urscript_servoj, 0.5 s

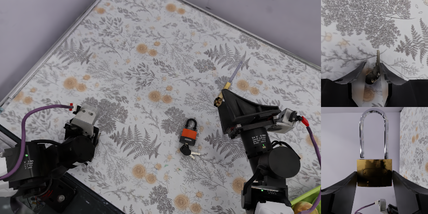R joints 25 106 49 58 -20 91, 413 -12 199, 71 70 0, 0 0 -100, 57. L joints -39 42 12 -27 -33 -39, 178 258 21, 70 15 -69, 19 -98 -1, 24. Camera 139 -6 762, 29 19 -94, 54 -84 0
servoj([0.4285, 1.8583, 0.8474, 1.0176, -0.3450, 1.5812]) # right
rq_move(100) # right
servoj([-0.6818, 0.7272, 0.2120, -0.4765, -0.5816, -0.6808]) # left
rq_move(190) # left

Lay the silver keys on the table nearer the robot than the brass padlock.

rq_move(211) # right
servoj([-0.6698, 0.6819, 0.4095, -0.7176, -0.5632, -0.6735]) # left
rq_move(178) # left
